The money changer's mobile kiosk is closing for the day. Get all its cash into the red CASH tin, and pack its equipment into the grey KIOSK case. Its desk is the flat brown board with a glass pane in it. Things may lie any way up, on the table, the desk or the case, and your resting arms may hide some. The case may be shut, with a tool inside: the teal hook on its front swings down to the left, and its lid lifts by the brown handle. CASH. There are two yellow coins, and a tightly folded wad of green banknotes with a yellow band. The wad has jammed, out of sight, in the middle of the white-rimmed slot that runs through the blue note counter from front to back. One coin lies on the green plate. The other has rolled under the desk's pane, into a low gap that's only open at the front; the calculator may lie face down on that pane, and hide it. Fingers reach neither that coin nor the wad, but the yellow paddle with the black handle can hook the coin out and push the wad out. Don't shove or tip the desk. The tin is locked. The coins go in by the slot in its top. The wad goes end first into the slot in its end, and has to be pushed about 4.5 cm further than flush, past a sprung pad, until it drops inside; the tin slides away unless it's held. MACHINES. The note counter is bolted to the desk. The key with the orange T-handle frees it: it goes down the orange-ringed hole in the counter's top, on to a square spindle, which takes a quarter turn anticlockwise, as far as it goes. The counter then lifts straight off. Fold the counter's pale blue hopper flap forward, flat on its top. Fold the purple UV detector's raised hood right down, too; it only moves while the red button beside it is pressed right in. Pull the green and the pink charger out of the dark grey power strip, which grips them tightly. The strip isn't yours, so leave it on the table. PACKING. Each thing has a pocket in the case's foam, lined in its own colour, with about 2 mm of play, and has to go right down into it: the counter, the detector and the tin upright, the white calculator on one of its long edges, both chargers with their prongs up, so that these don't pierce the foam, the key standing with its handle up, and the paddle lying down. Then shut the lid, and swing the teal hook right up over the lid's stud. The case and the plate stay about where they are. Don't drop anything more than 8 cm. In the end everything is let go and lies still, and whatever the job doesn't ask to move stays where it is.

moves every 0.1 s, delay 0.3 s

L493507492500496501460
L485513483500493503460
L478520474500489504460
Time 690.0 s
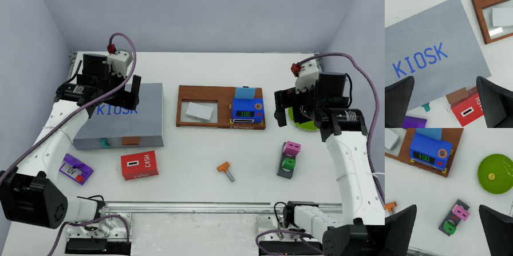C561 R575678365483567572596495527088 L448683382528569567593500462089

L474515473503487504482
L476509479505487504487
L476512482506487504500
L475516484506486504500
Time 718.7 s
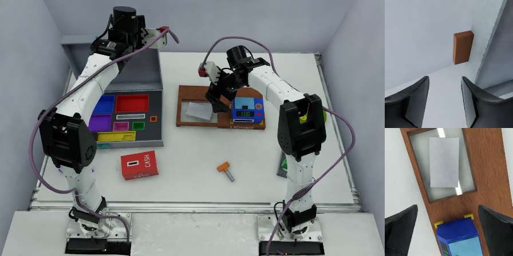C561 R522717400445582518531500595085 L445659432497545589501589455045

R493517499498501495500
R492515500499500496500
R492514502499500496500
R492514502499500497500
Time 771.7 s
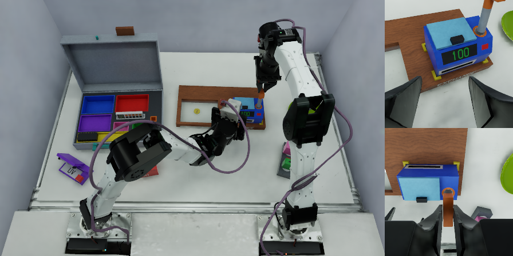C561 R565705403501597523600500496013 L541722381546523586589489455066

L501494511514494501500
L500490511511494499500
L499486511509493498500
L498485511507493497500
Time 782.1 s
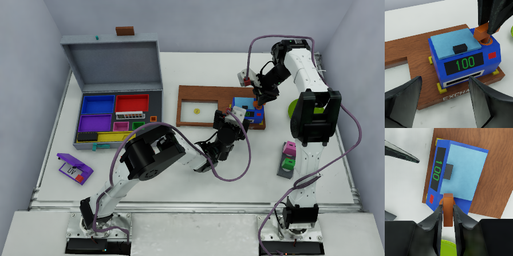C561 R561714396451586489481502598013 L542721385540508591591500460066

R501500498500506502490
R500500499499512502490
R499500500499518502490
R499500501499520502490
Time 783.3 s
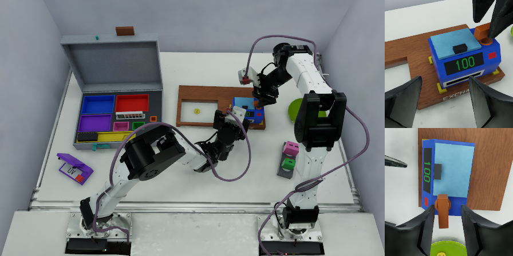C561 R561716398450586502498496600036 L542721385540508591591500460066

R502484493497503502500
R505474495498502502500
R507464496
R508458498
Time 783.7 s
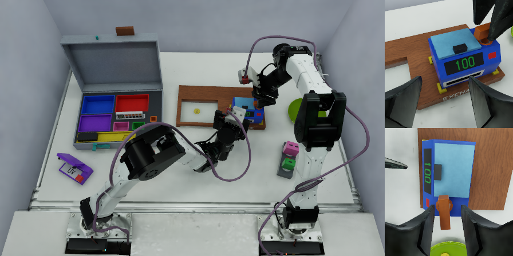C561 R561716397450586501502500600036 L542721385540508591591500460066

R505469496
R501483493498498502500
R499494492498498502500
R498497494498497502500
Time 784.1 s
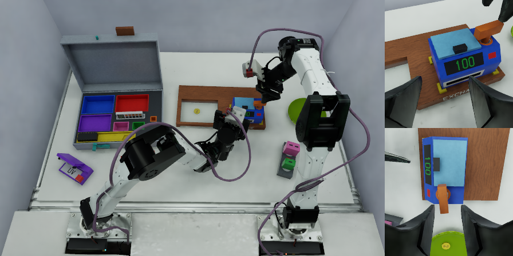C561 R564706398450586504504498600036 L542721385540508591591500460066

R498497497500497502500
R498497497500497502500
R498497499
R499497501
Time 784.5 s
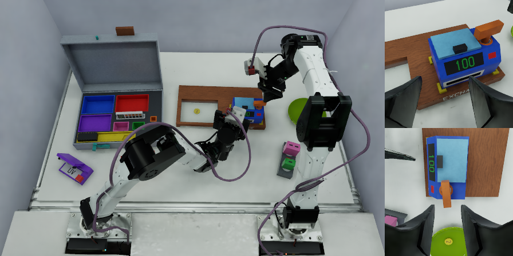C561 R564705396449586502504501600036 L542721385540508591591500460066

R499498502
R500499502
hold
hold
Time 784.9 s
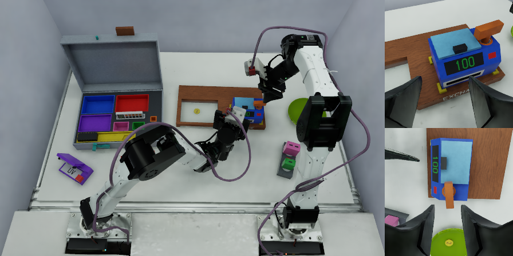C561 R564704396448585501502500600036 L542721385540508591591500460066

hold
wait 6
R503494493502506500500 L492488497500503501474
R507487485505511500500 L484476493500506502474
R507485484505511500500 L483473493500506501481
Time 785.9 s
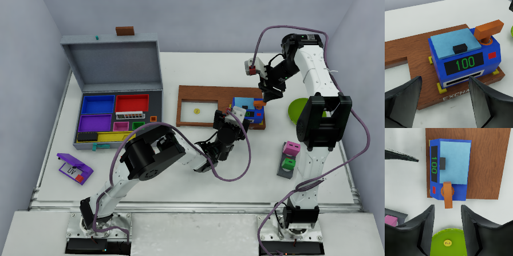C561 R563704396448585501502500600036 L542721385540508591591500460066

R507470488511513500500 L484451493502507498500
R507465493514514500500 L484440495504507496500
R508471487512515500500 L477442492503508499500
R507478492509512500500 L482455496503506500500
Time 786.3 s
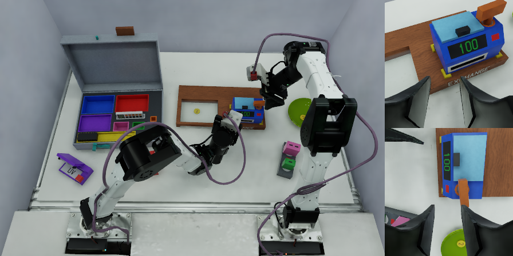C561 R565704390448585504510501600036 L538720380546513588589502454040

R507478494510513499500 L482458495502507501500
R508479493510514499500 L481461493502508502500
R510478486509516499500 L474461489501509503500
R510478491509513498500 L480462493502507501500
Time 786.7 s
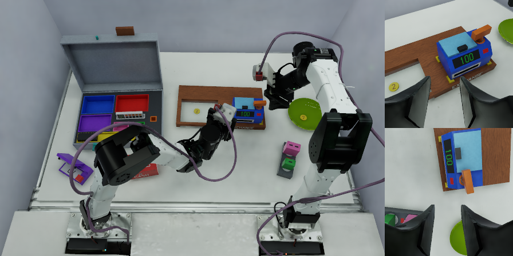C561 R567698385449584516520494598036 L533706378552509585585501448040

R512474490511515498500 L483458492502509501500
R513476486511517498500 L485461489501512502500
R513481485509517498500 L485470488500511504500
R515473483511519498500 L494469488502516503500
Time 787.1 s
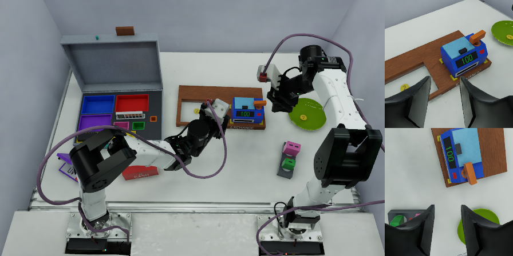C561 R568693380450583526531489594036 L527696375558509581581502442040

R516470483513521498500 L505472488502520502500
R519470477513524498500 L513478486502525503500
R520468475514526498500 L517474486502528503500
R520466476514527498500 L522465485504529500500
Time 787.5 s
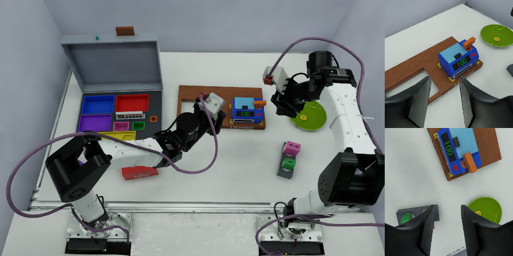C561 R571688372455581539545483588036 L525688371568510572572504431040

R521468476513527498500 L524456484505530498500
R521472477512527499500 L524454483505531497500
R521474478511526499500 L522456482505531498500
R517483487508520499500 L521459482505531499500
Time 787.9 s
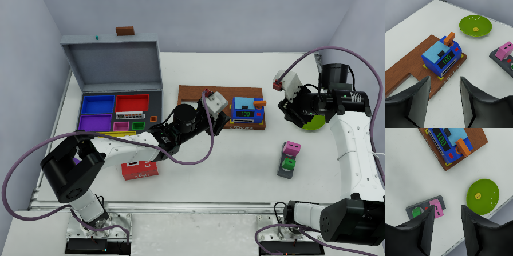C561 R575678362466575556561473574036 L530686367584514553553505415040

R513490497505514499500 L521465481504531500500
R510498503502509499500 L521472481503531501500
R508501505501507499500 L520478481502531502500
R508500505502506499500 L518487488502528503500
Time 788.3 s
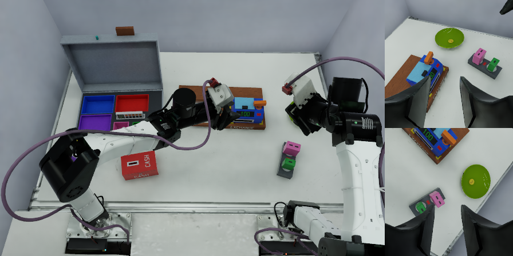C561 R578671354476569568573466560036 L537674362596509528527507404040

R507499504503505499500 L517493494501524503500
R506497504503504499500 L514507508500516504500
R504496505503503499500 L511520519499509504500
R502496505503501499500 L508526526499504504500
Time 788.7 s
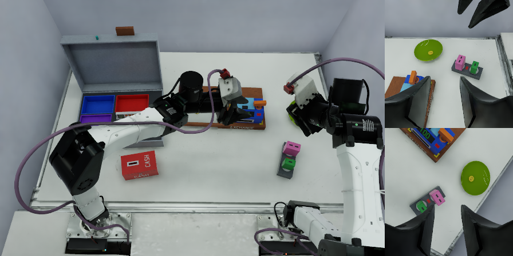C561 R579672354479571567575468558036 L545669359599510502501509400040

R501496504 L507527531499500504500
R499497502 L508523533500499503500
L509520535500498502500
L505510526
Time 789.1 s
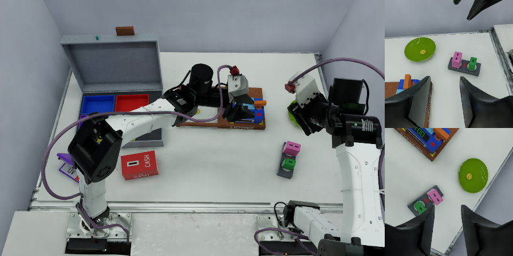C561 R581672356481570569576466555036 L549679365599516495494505400040

L505512527501498502500
L505514529501498502500
L509516536501497502500
L504515529500498502500
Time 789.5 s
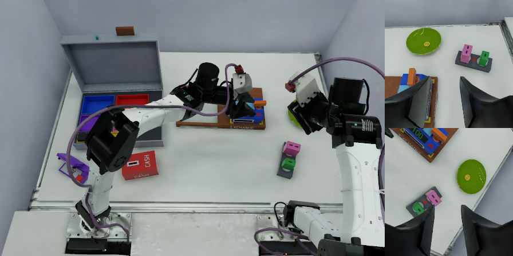C561 R581671356482569570576465555036 L552688372598519496496502400040

L503519530499497503500
L503516529500497503500
L506513532501497502500
L504514530501497502500
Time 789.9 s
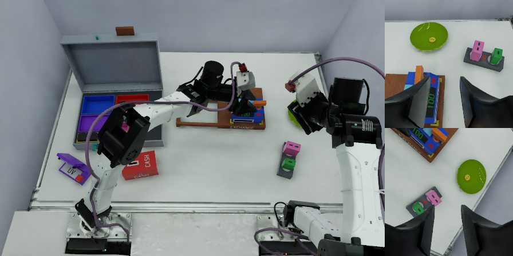C561 R581671356482569570576465555036 L555696379597522498497500400040

L500509522500497502500
L499506520501497502500
L499502519501497501500
L500500521502497501500
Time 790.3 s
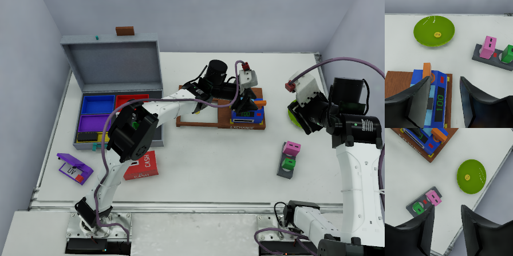C561 R581671356482569570576465555036 L558702386597524499499499400040

L499503520502497501500
L497504519501497502500
L497503518501497502500
L497501517501497501500
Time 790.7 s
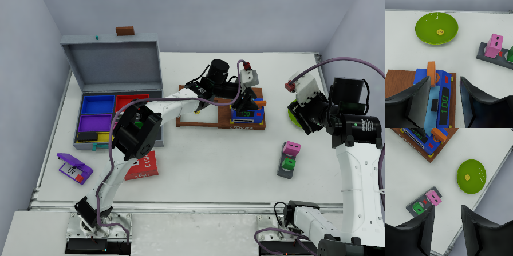C561 R581671356482569570576465555036 L560704388597525499499499400040

L497500517502497501500
L497499516502497501500
L497497514502497500500
L496496513502497500500
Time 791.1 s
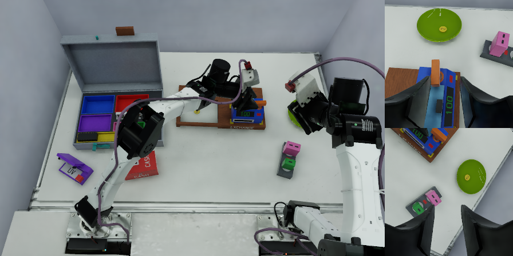C561 R581671356482569570576465555036 L560707390596526499500498400040

L495494512502498500500
L495494512502498500500
L495494511
L495494511
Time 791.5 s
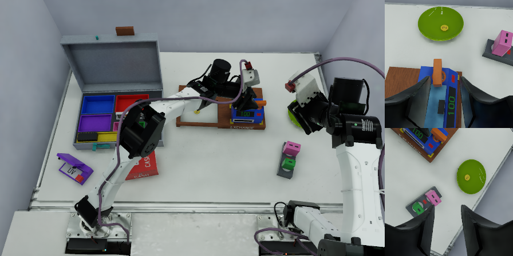C561 R581671356482569570576465555036 L561707391596527500500498400040

L496495509
L498497506
L499499503
hold
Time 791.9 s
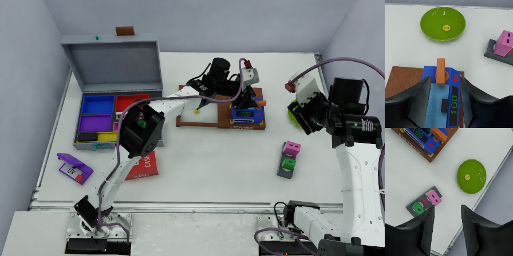C561 R581672356482570569576465555036 L560706393596527501501499400040

L501501499
hold
hold
hold
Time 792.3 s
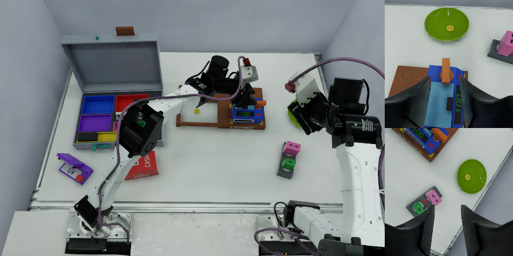C561 R581672356481570569576465555036 L559706394596527502502500400040

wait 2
L503502498
L506506497
L508510498
L509512500
L512512499
L513509498
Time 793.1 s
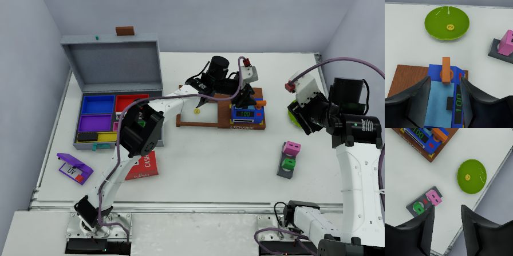C561 R580672356481570569576465555036 L559708395596528502503499400040

L512502497
L512500497
L512498498502500498500
L512499498502500498500
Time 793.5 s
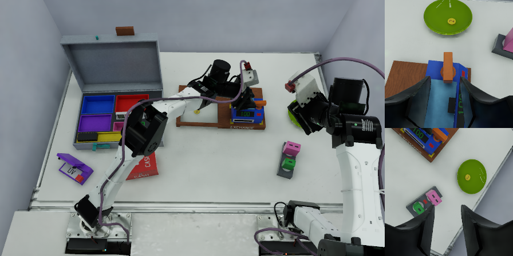C561 R580672356481570569576465555036 L561714395596529502503498400040

L511499498
L510502496
L510503497
L509502497
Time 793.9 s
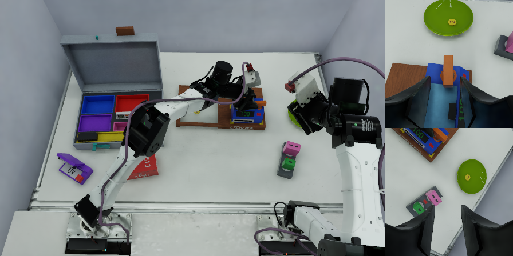C561 R580672356481570569576465555036 L563714395596529503503499400040

L509499497
L507497496
L507494496
L506494496
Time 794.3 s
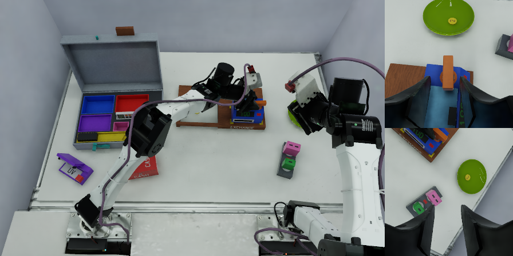C561 R580672356481570569576465555036 L564716395595530503504499400040

L506494496
L506494497
L504495498500501498466
L502496500500500498466
L500498501500500499476
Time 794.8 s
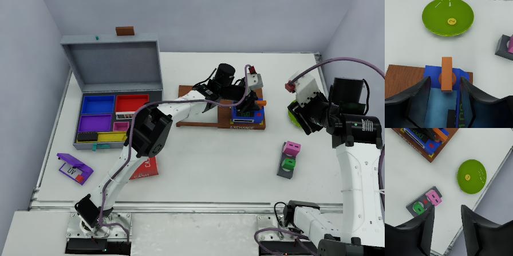C561 R580671356481569569576465555036 L565716394596529503503500400040

L499500501500500499493
L499500500500501499493
L499500500500501499493
hold
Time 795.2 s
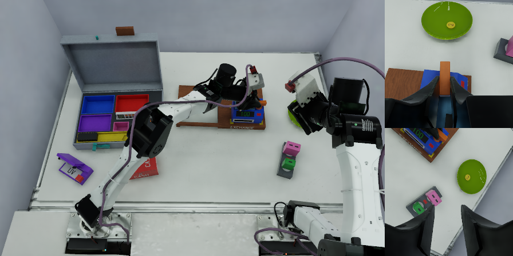C561 R580671356481569569576465555036 L566715394596528503503500400014

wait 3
L499497500
L499495500
L499491500
L499488500500500499490
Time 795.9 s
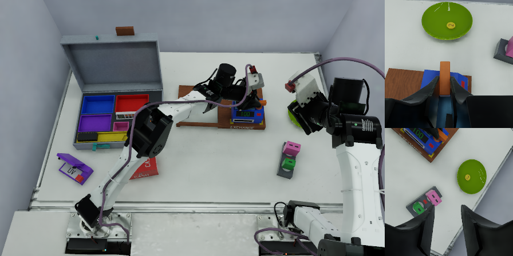C561 R580671356481569569576465555036 L566715394596527503503500400014

L499486500
L499483501
L499483500
L499483500
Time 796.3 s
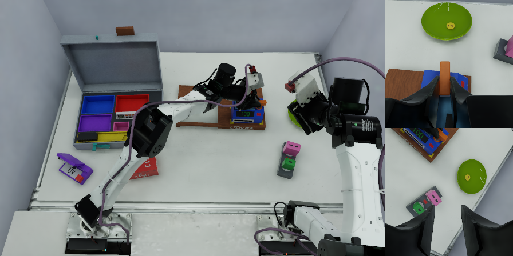C561 R580671356481569569576465555036 L566715394596527503503499400014

L499483500
L500483499
L500483499
L500483500
L500483499
L500485499
L500487499
L499489500
L499489500
L499491500
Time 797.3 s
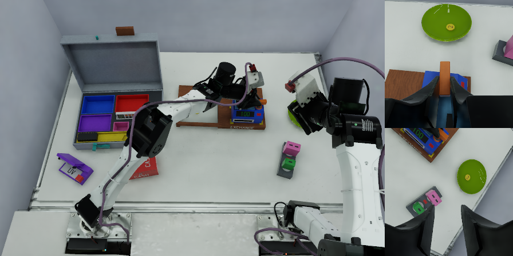C561 R580671356481569569576465555036 L566714395596527502503499400014

L499496500
L499502501
L499507501
L499507501
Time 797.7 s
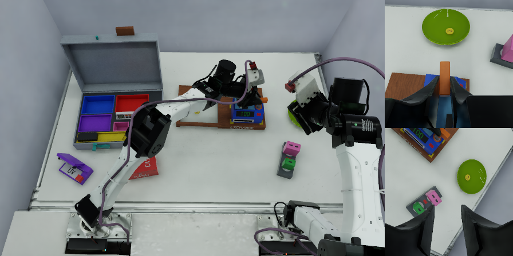C561 R580671356481569569576465555036 L566709394597525502502500400014

L500507501
L500507501
L500507501
L499506501
L499506501
L500506501
L500501500
L500496500
L500487499
L501478499500500502490
L498465502501499501490
L494458505501498501490
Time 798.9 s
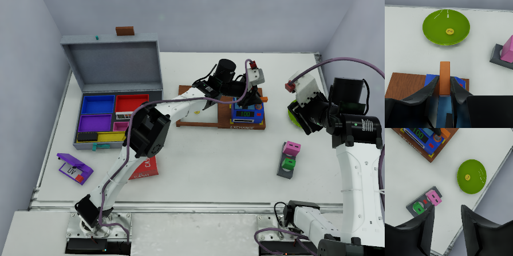C561 R580671356481569569576465555036 L565710394596527502502499400014

L480460509500495502490
L468458514500492503490
L458460516500489503490
L450465519501487504490
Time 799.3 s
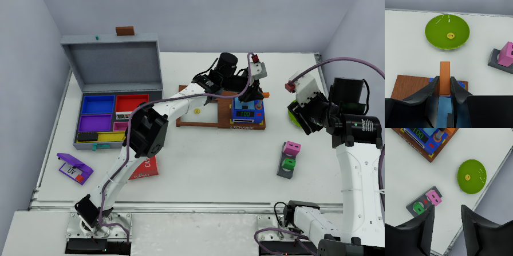C561 R580671356481569569576465555036 L565702395596528503503498400014

L453479516500487504490
L454493509499488505490
L455504503498488505490
L454507500498488505490
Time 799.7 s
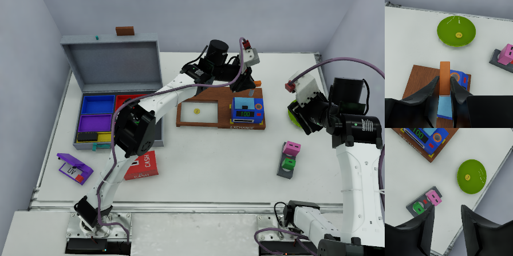C561 R580671356481569569576465555036 L553689400594530514515499401014

L454500503501488503490
L453493506503487501490
L453491506504487500490
L453492505504487501490
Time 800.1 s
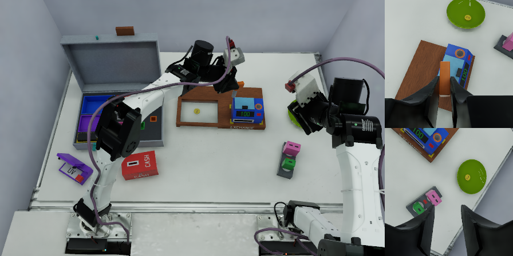C561 R580671356481569569576465555036 L539694399590539521525495403014

L454494505503487501490
L455496505503487501490
L454498504502487501490
L453500504501487502490
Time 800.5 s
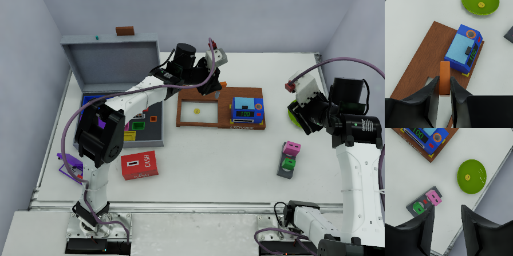C561 R580671356481569569576465555036 L524693399585542532537496407014

L453500504501487502490
L453500503501487502490
L452502502501487502490
L452503501501487503490
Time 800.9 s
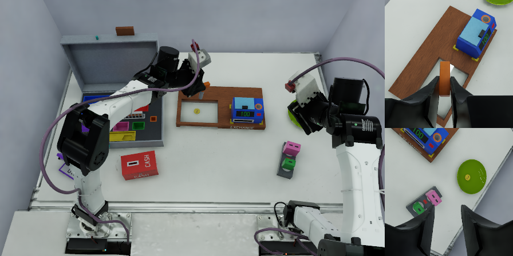C561 R580671356481569569576465555036 L509693399579545542548498412014

L452505501500487503490
L452507500500488503490
L454509498499488503490
L456517493499489504490
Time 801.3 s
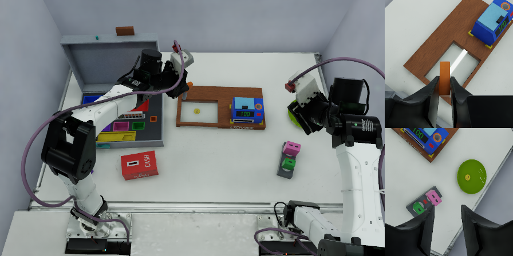C561 R580671356481569569576465555036 L495693399572547552559499419014

L459523489499489504490
L462527487499490504490
L467526489500491503490
L473521494502493502490
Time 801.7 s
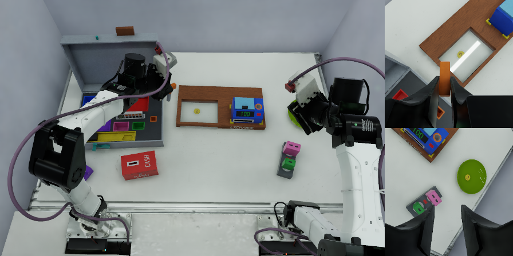C561 R580671356481569569576465555036 L481697397563551558568499427014

L478517496503494501490
L483513498504495501490
L488512501504496501490
L493510503504498500490
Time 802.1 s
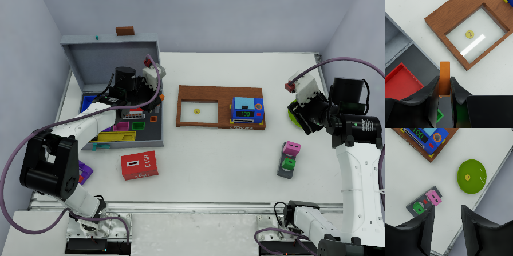C561 R580671356481569569576465555036 L472705392557555561574499432014

L495510505504498500490
L495511504503499500490
L496510504
L497511504
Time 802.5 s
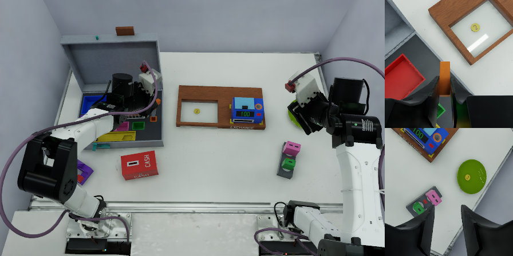C561 R580671356481569569576465555036 L469708391555554563575500434014

L498513504
L498517503
L497517502
L497516502
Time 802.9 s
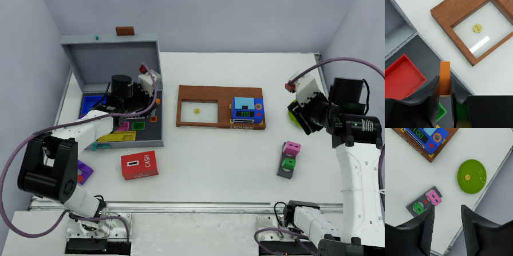C561 R580671356481569569576465555036 L469708392555553565575501434014

L497514502
L498512502
L498513502
L498512501
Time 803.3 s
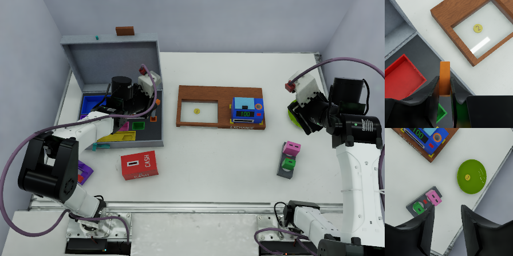C561 R580671356481569569576465555036 L469709392555552565576502434014

L498507501
L499501501
L500498501
hold
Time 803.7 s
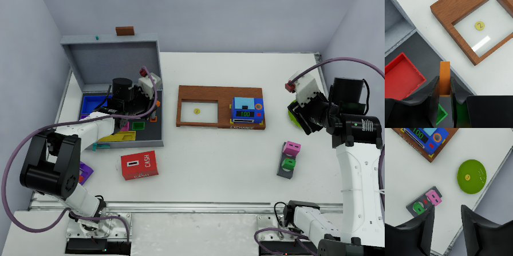C561 R580671356481569569576465555036 L468713392555554564576501435014

hold
hold
hold
L501502500
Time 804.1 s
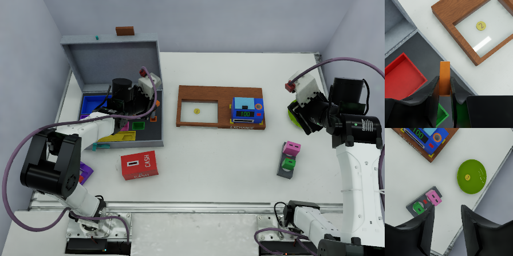C561 R580671356481569569576465555036 L468712392555553565576502435014

L502504500499499501490
L502506500
L502507500
L501508500
L502509499
L502509499
L503508500
L503506500
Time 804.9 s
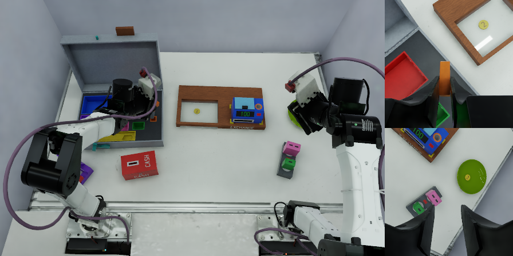C561 R580671356481569569576465555036 L468714393553554565576502436014

L503504500
L503503500
L504502501
L505502502
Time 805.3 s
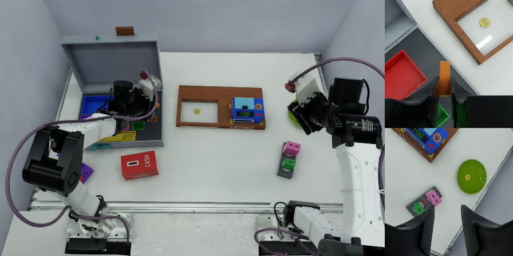C561 R580671356481569569576465555036 L468716393553554565577503436014

L507502503
L507502504
L508502505
L507501505
